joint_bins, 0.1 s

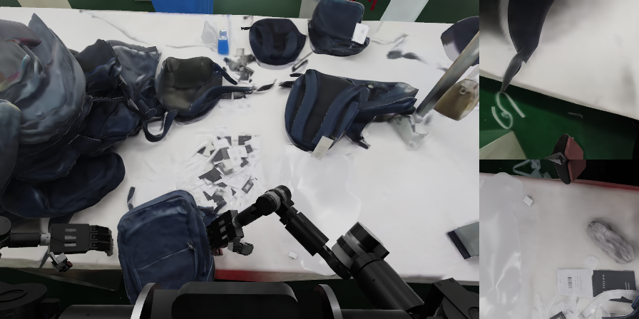R joints 147 -106 -139 -40 66 74 -68, 326 -13 146, -73 -13 -67, 61 33 -72, 112, tips -37 85 166, 53 206 224, 49 233 199, 48 252 167. L joints 60 25 123 68 57 79 95, 270 659 119, -70 -33 -63, -71 21 67, 113, tips -33 -92 164, 45 -212 207, 40 -239 183, 36 -257 152. Camera 28 -8 1390, 49 1 -87, 1 -100 0

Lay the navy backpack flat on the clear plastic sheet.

126 127 127 136 130 123 121 245 128 128 128 128 128 128 128 128 128 128 128 128 128 132 130 121 129 128 134 236 128 128 128 128 128 128 128 128 128 128 128 128
